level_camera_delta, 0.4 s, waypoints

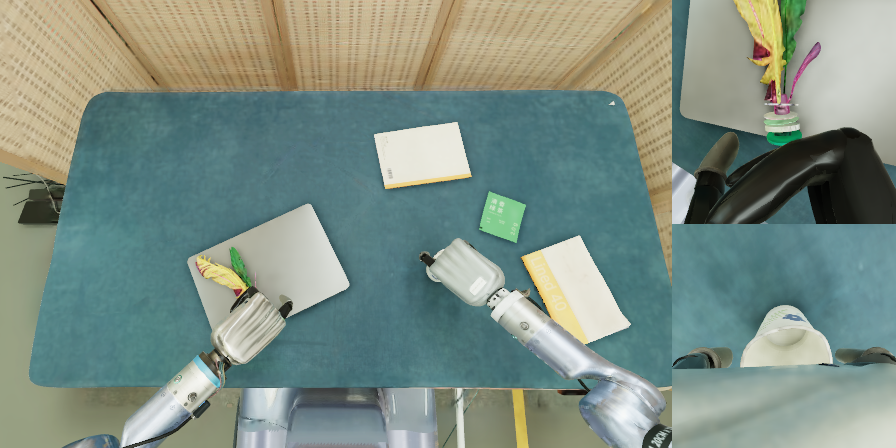R 222 648 73, 5 100 8, -82 0 57, 85, tips -14 76 131, -27 151 144, -33 74 91, -46 78 77, -59 77 63. L -149 637 -13, -6 100 8, 77 -1 64, 80, tips 8 88 123, 17 155 133, 34 86 85, 42 90 62, 55 91 47. Camera 721, -1 97 25, 100 1 0

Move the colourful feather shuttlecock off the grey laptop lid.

R499500500500500500507t500501500 L500515500500500500489t500502498i501497500
